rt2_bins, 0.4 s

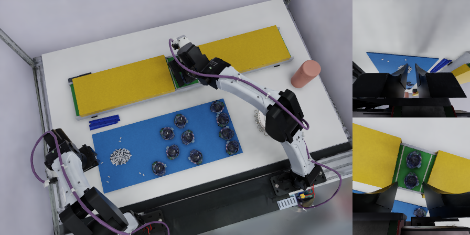R 494 -16 79, 61 17 -78, 28 -96 1, 75. L 270 396 41, 5 5 -100, 97 25 6, 21. Camera 44 151 1052, 28 -8 -96, -27 -96 0

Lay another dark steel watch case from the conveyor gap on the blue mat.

0 128 129 127 128 128 128 37 128 128 129 128 128 129 193
